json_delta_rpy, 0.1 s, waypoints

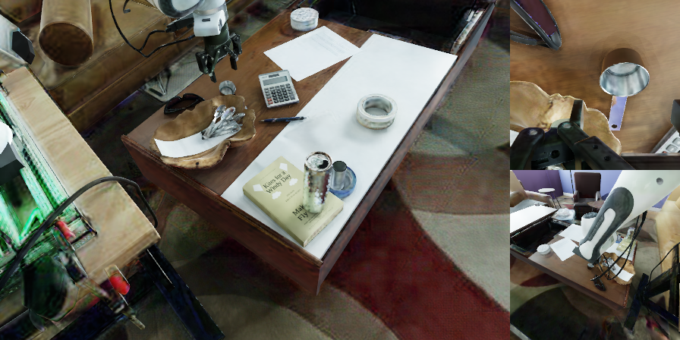R 587 165 95, -1 -2 -100, 100 1 -1, 76. Camera 148 -593 716, 34 52 -79, 76 -65 -10

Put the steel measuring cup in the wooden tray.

{"arm": {"position": {"x": 6.8, "y": 4.9, "z": -3.5}, "rotation": {"roll": 1.0, "pitch": -0.4, "yaw": -3.3}}}
